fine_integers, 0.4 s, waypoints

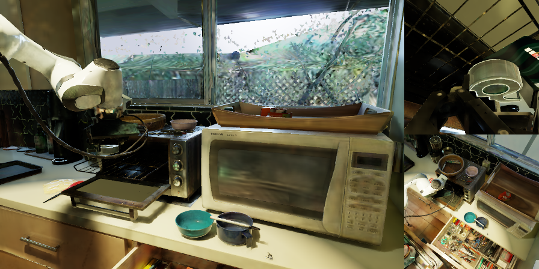R 640 128 220, 34 44 -83, -79 61 0, 64. Camera 25 -605 436, 86 48 -19, 48 -88 -1
63969,12773,22040,-11445,23261,3532,6356

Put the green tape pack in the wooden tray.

64158,-1227,29641,-7499,23762,2133,2319
